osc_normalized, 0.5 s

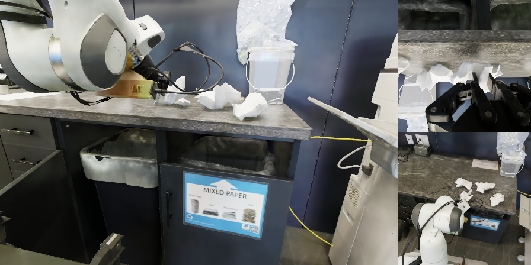R 591 7 88, 84 -1 -55, 2 100 1, 23. Camera 35 -250 151, 93 21 -31, 23 -97 2

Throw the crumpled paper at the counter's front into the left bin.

[-0.142, 0.351, 0.053, 0.061, 0.061, 0.164, 0.99]
